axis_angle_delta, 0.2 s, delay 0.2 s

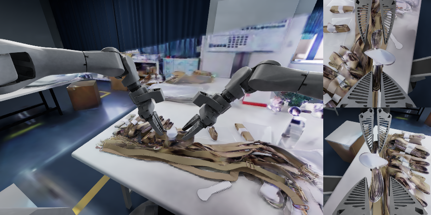R 263 -91 209, 10 59 -80, 99 -14 1, 59. L 273 25 212, -6 -43 -90, -99 13 0, 19. Base. Camera -239 24 608, 89 0 -46, -1 -100 -1

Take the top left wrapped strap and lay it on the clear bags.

right position: -0.1 0.6 -0.7; rotation: 0.33 0.70 0.63 0.4; gripper: 3.9
left position: 0.1 -0.2 0.2; rotation: -0.63 -0.76 -0.17 0.3; gripper: 0.8
base: 0.0 0.0 0.0
